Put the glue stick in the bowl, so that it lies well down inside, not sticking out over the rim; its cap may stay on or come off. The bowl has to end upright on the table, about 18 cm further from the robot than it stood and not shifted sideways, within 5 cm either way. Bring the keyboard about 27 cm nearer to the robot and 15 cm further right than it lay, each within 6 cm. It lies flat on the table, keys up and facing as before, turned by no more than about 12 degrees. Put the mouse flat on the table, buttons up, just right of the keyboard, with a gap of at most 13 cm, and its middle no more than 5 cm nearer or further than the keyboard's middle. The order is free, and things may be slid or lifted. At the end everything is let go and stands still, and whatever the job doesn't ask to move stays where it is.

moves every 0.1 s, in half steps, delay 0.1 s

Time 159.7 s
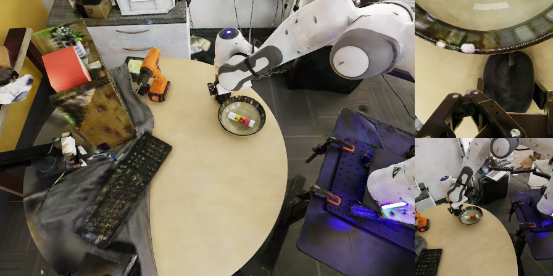C563 R516732421500600500405500470063e588597359

hold
hold
hold
hold
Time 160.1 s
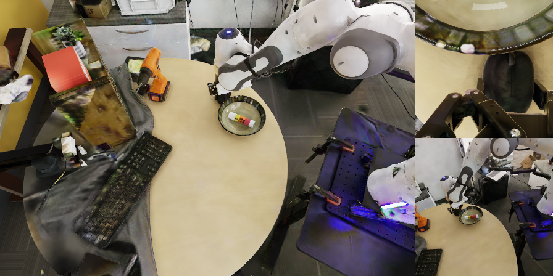C563 R516732421500600500404500471063e588597359

hold
hold
hold
hold
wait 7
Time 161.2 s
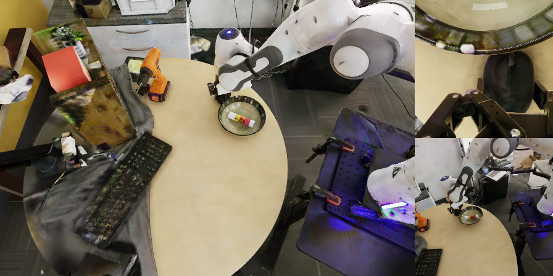C563 R516732421500600501404500471063e588597359

hold
R503476498
R503452498
R501412497
R497374499
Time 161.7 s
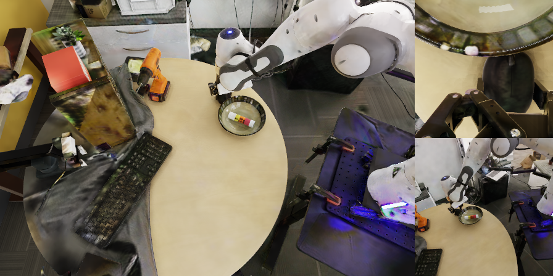C563 R517731421500600500404500471063e589595359

R514358503499496498490
R534358505498494497490
R561392511495486496490
R581426516495478496490
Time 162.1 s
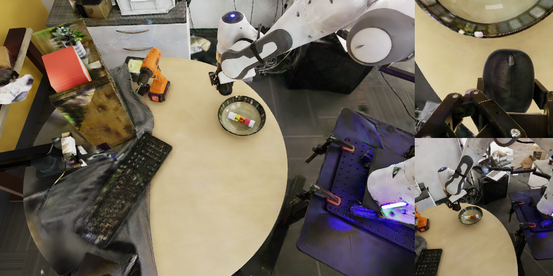C563 R518716423499600502404500471063e592584358

R596464523496470498490
R600488525496466498490
R578520522498474501490
R551542518499482503490
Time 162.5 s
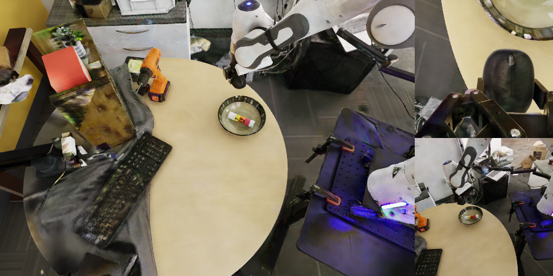C563 R533712428501600500408501461063e598577359

R520554509499488503490
R494560506501490502490
R478564507502492503490
R472564512502492503490
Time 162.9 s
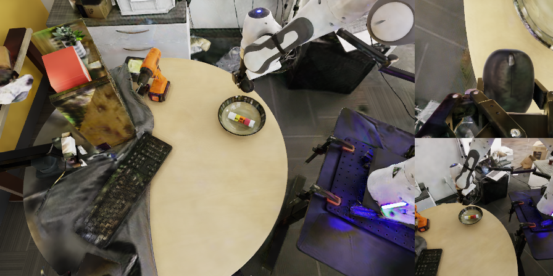C563 R541721427502600499410501457063e601579362

R471556518504494502490
R468548525504494502490
R467532527504494502490
R469520529504494502490
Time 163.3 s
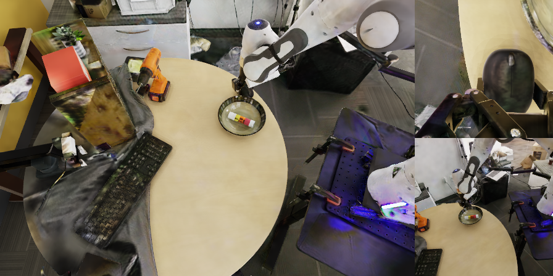C563 R541730426501600498410500457063e599585364

R469510529504494502490
R470504528504494502490
R471500525504494502525
R473498524504494502525
